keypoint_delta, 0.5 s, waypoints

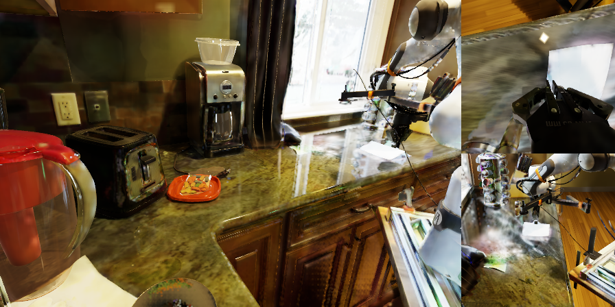R 752 373 1082, -1 100 0, -96 -1 -30, 9. Camera 386, 1 36 93, 100 -2 0

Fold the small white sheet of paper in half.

R451423474545489523562499528
